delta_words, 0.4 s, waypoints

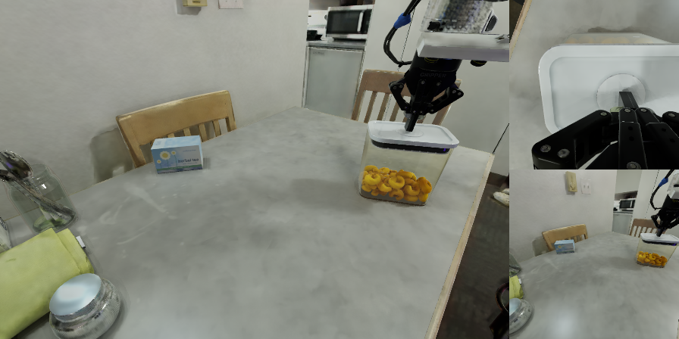R 324 200 492, -4 100 6, -96 -5 28, 0. Camera 376, -1 53 85, 100 2 0

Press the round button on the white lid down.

R right 3 down 2 near 3 tipnear 1 tipright 1 open 1
